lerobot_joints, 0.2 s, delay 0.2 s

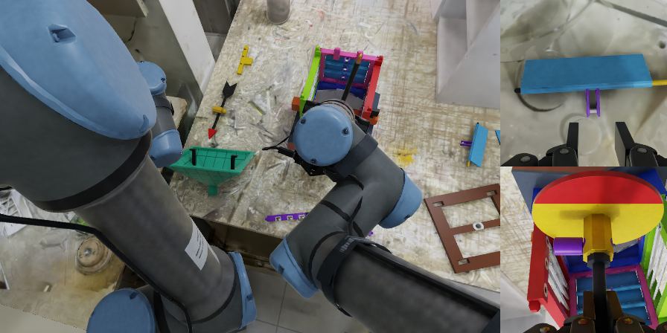R joints -33 -97 -132 -23 56 -116, 493 -11 264, 62 -8 -78, 20 98 7, 10. L joints -57 -109 -135 -17 115 -70, 385 486 138, -11 44 -89, 97 25 0, 27. Camera 91 7 885, 36 21 -91, 23 -96 -13
{"right_j1.pos": -32.5, "right_j2.pos": -96.5, "right_j3.pos": -132.3, "right_j4.pos": -22.7, "right_j5.pos": 55.6, "right_j6.pos": -115.7, "right_grip.pos": 12, "left_j1.pos": -57.0, "left_j2.pos": -108.9, "left_j3.pos": -135.2, "left_j4.pos": -16.8, "left_j5.pos": 115.4, "left_j6.pos": -70.3, "left_grip.pos": 31}

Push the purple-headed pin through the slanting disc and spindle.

{"right_j1.pos": -31.7, "right_j2.pos": -97.5, "right_j3.pos": -132.3, "right_j4.pos": -22.0, "right_j5.pos": 54.0, "right_j6.pos": -117.3, "right_grip.pos": 0, "left_j1.pos": -56.3, "left_j2.pos": -109.6, "left_j3.pos": -134.3, "left_j4.pos": -17.7, "left_j5.pos": 115.4, "left_j6.pos": -71.2, "left_grip.pos": 31}
